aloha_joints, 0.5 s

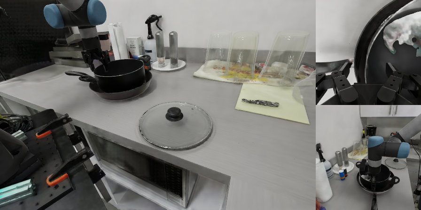R joints -175 -68 112 -134 -90 -7, 525 181 100, 0 0 -100, 21 -98 0, 70. Camera 0 -468 350, 72 44 -54, 47 -88 -9
[-3.056, -1.183, 1.962, -2.347, -1.569, -0.121, 0.82]

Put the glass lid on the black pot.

[-3.054, -1.344, 1.834, -2.056, -1.572, -0.119, 0.83]
